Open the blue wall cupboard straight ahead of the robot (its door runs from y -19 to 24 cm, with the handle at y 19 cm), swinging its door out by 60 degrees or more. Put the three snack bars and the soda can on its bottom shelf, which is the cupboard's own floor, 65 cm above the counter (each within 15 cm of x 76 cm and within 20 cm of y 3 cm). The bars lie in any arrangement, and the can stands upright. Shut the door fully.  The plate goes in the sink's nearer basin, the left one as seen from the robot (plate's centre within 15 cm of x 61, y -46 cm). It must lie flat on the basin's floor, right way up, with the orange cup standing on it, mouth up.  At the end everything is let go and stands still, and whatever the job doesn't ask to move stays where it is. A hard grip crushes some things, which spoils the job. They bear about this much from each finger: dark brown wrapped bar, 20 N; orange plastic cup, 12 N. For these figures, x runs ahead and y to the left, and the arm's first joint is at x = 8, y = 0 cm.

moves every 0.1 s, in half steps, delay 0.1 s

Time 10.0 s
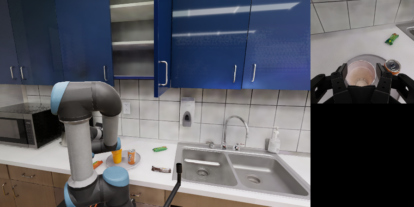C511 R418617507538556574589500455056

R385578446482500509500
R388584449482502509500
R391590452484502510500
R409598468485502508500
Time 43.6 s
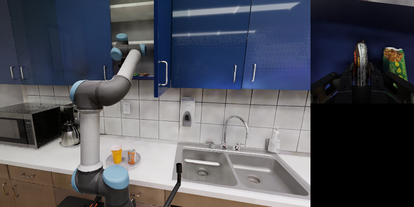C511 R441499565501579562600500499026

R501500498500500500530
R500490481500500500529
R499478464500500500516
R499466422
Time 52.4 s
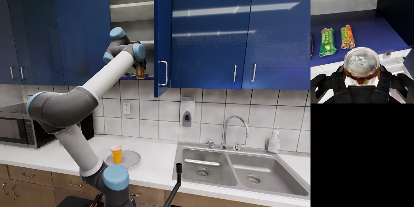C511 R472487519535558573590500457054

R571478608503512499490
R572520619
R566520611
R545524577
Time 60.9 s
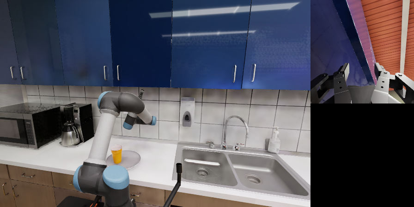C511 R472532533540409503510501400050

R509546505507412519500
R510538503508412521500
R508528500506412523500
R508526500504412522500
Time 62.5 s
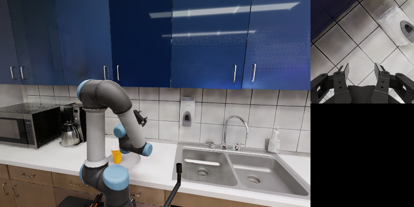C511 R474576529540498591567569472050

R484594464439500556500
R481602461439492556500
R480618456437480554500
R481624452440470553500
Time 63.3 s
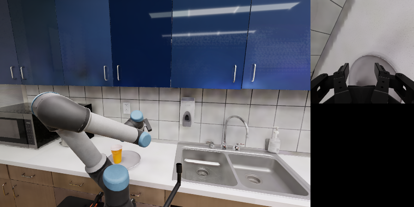C511 R467619513493580559543556429050

R492624451458426502500
R493616454463428497500
R494586465476442495500
R496564474484456497500
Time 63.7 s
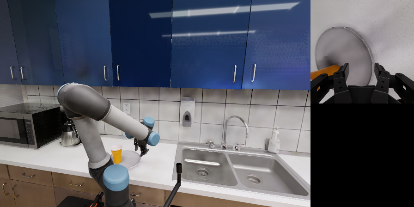C511 R466642504471592527571539442050

R499530489494478498500
R499512496498490499500
hold
hold
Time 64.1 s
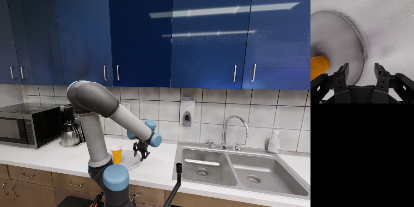C511 R466648502469593519579536451050

hold
hold
R500508500500500500467
R500520500500500500467
R495538503500500500469
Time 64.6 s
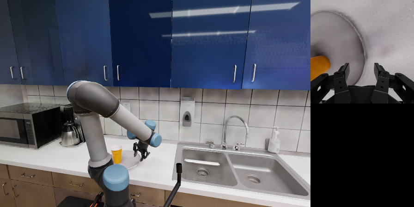C511 R466648502469593519579536451041

R491548503500500500484
R486550504
R486548504
R488536505
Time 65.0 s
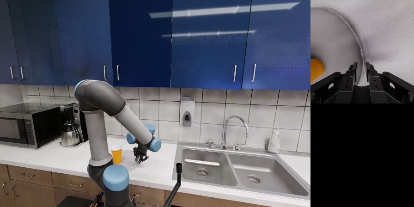C511 R464656503469593519580536451017

R491528503
R494514500
R494508498
R497502497
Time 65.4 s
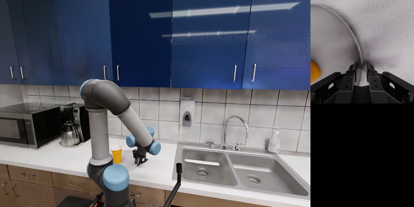C511 R463660503469593519580536451017

hold
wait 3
R500500500500500500483
R500500500500500500483
R500500500500500500484
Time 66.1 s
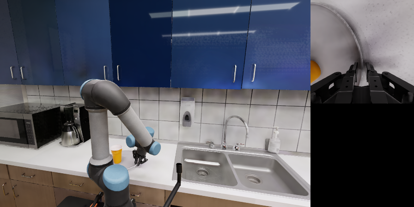C511 R463660503469593519579536451011

R500498500500500500495
R500492500501500503494
R500486500503500505494
R499468502506500508494
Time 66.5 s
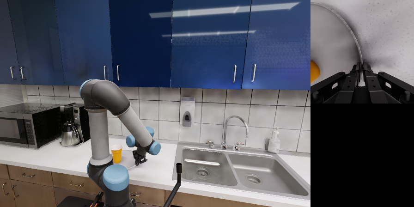C511 R463660503468593519579537451006

R501454503507500511494
R503444503506500508494
R503446503505500506494
R503464503
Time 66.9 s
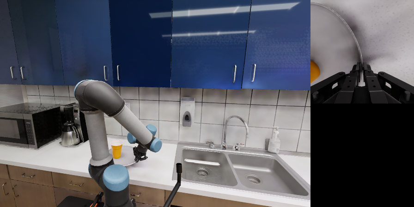C511 R462652503463590522577543452006

R503484503
R503496503
R503498503
R503498503
R503498503
hold
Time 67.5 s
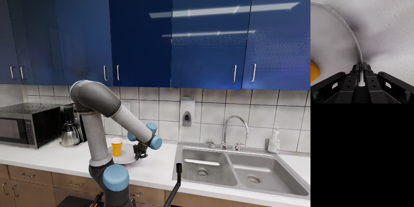C511 R463649503462590523576544453006

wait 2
R520496498497504495494
R542494494496508492494
R573490489493514489494
R590490486493516489494
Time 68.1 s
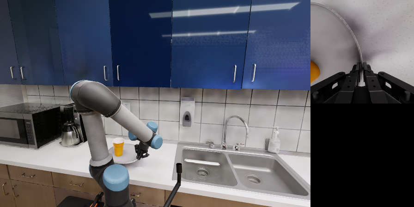C511 R467649503466591522576541450006

R614488483491520489494
R627490481493522489494
R638492480495524494494
R640494480497526497494
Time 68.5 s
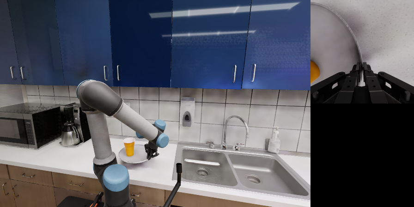C511 R488647500474594522572534439006

R641496483498526499494
R641498483498526499494
R641498485500528500494
R641498485500528500494
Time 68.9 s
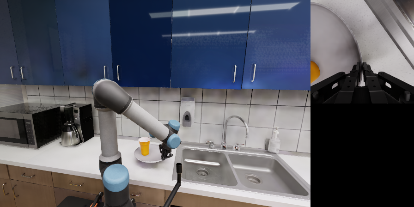C511 R513646497479595525561533428006

R640498487500530500494
R642500487500530500494
R641498491500532500494
R642498494500532500494
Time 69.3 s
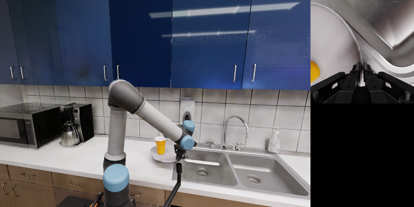C511 R539645494484594529546533418006

R642500496499532502494
R642502496499532502494
R642504496500530500494
R642506496500530500494
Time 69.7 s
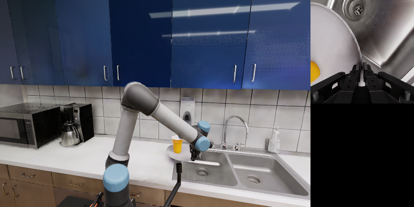C511 R565645494490594531529533410006

R640518493500526500494
R636526492500522500494
R608566489500512500494
R581598487
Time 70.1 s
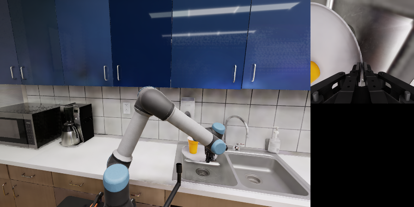C511 R590648493495594532515533407006

R540632492
R518638495
R501634498
R498624499
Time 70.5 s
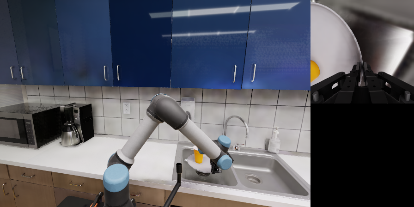C511 R598670491495594533514533407006

R498602499
R496588499
R496560499
R496544499
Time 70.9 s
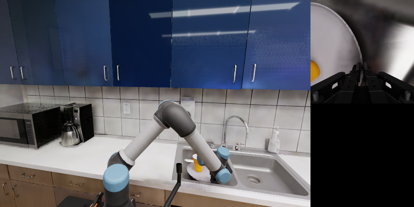C511 R598688491495594533514533407006

R496522499
R498512499
R498504499
R498504499
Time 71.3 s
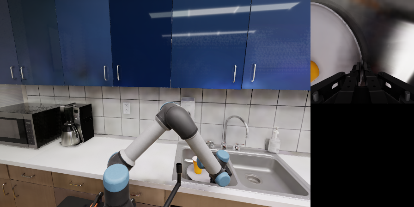C511 R598691491495594533514533407006

R498504499
R498504499
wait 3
R498500499500500500514
R498500499500500500511
R499486496500500500511
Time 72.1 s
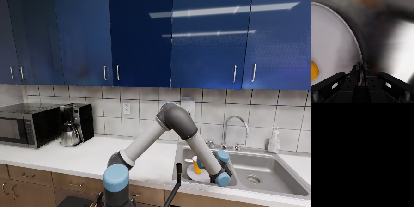C511 R598692491495594533514533407011

R502472492
R502440486
R502416486
R504388489
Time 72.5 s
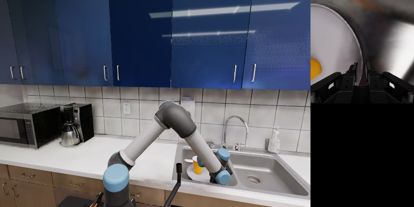C511 R598686490495594532513533406017

R504376495
R503368499
R502366501
R504372501
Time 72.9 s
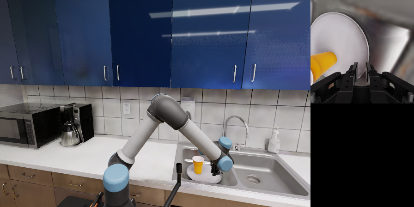C511 R598665489494594532513533406017

R504378501
R504402501
R502422501
R502456501
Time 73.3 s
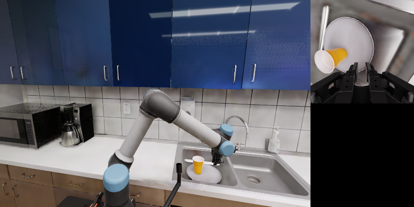C511 R598647489494594532513533406017

R502476501
R504490501
R504490501
R502494501
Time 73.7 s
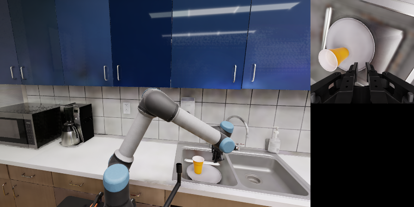C511 R598643489495594532513533406017

hold
hold
hold
R499500502500500500540
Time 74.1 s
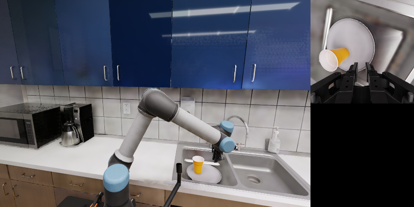C511 R598642489495594532514533407017

R500500500500500500540
R500500500500500500540
R500500500500500500540
R500500500500500500540
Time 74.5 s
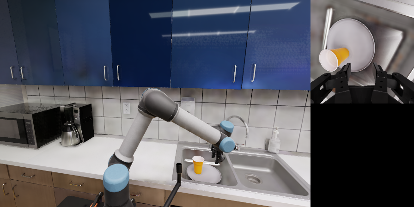C511 R598642489495594532514533407048

R500500500500500500530
R500500500500500500518
R500500500500500500506
hold
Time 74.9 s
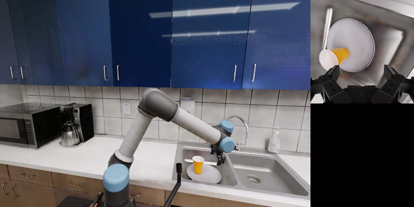C511 R598642489495594532514533407085

hold
hold
hold
hold
